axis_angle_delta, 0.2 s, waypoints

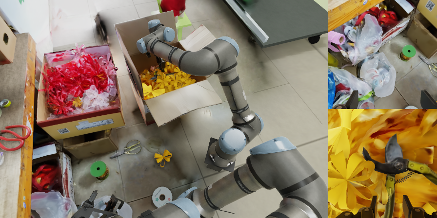R 521 -652 271, -25 26 -93, 61 -71 -36, 39. L 376 272 629, 49 -2 -87, -3 -100 0, 87. Camera 194 218 1299, 17 -48 -86, -94 -34 0

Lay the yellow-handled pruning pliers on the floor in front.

right position: -0.9 0.6 -3.1; rotation: 0.23 -0.72 0.66 0.4; gripper: 4.1
